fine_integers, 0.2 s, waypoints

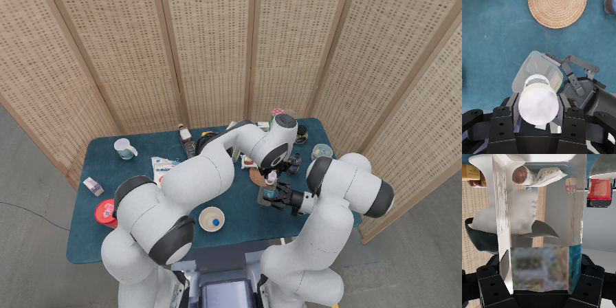R 382 -196 160, 30 95 0, -95 30 0, 61. L 381 -196 306, 0 -1 -100, 20 -98 1, 37. Camera -159 -26 1237, 57 0 -82, 1 -100 1
38191,-19568,16047,-9760,13432,9821,6061,38062,-19576,30591,31176,3139,-70,3740

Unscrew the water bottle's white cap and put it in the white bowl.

38142,-19672,15982,-9760,13458,9809,2104,38206,-19424,30725,31298,3240,85,45
